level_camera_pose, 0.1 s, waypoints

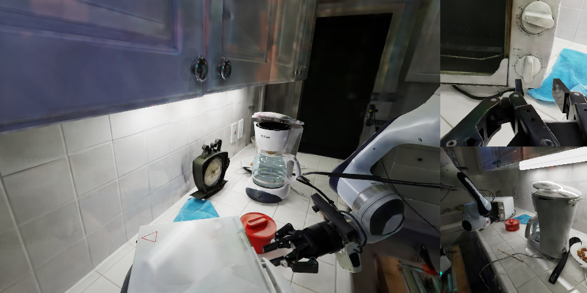R 140 441 423, -96 22 -19, -21 -8 97, 35. Camera 523, 1 34 94, 100 -3 0
R535610356404522481479492597035

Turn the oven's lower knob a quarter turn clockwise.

R534611355404521480478495597035
